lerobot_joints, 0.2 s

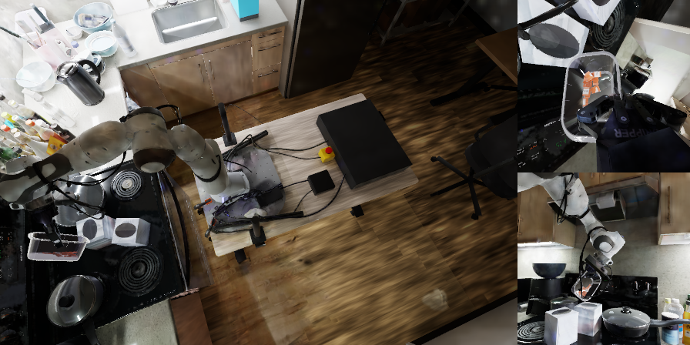R joints -6 11 0 -105 53 109 -50, 635 111 281, 13 74 -66, -43 64 64, 8. Camera -43 474 1254, -13 -36 -93, -94 35 0
{"j1.pos": -5.9, "j2.pos": 10.9, "j3.pos": -0.2, "j4.pos": -104.7, "j5.pos": 53.1, "j6.pos": 109.5, "j7.pos": -49.6, "grip.pos": 9}

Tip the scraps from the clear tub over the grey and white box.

{"j1.pos": -7.7, "j2.pos": 8.0, "j3.pos": -0.7, "j4.pos": -110.5, "j5.pos": 59.2, "j6.pos": 109.6, "j7.pos": -55.6, "grip.pos": 0}
